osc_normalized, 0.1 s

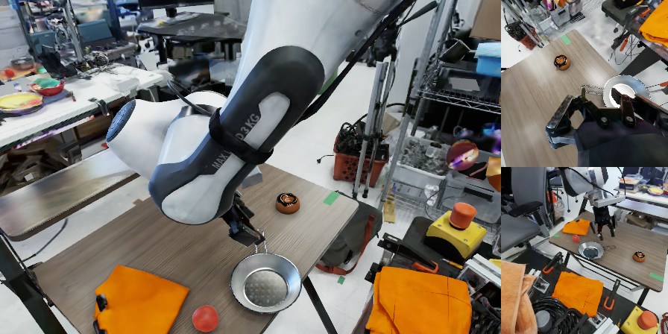R 580 26 82, -26 -52 -81, -84 53 -7, 64. Camera 271 405 562, 53 -63 -56, -77 -64 0

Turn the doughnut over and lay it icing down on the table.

[0.018, -0.060, -0.001, -0.046, 0.027, 0.019, -0.48]
